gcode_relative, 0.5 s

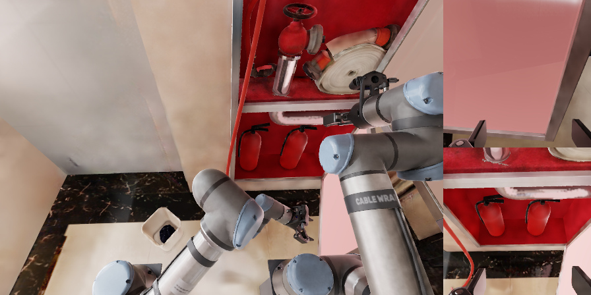R 388 -422 1069, 57 0 -82, 0 -100 0, 88. L 209 -443 554, -21 -79 -57, -97 26 1, 87. Camera -87 -44 1570, 62 0 -79, -3 -100 -2

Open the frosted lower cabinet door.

M2
